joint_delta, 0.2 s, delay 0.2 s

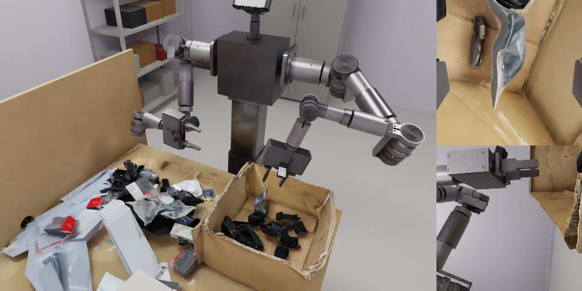R joints 120 -104 -70 -87 68 108 20, 415 -47 285, 5 100 -8, 0 -8 -100, 80. L joints -149 -49 164 -125 -66 83 -100, 420 275 206, 10 -26 -96, 36 -89 27, 55. Camera 1281 507 957, -73 -39 -56, -47 88 0

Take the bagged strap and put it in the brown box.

done
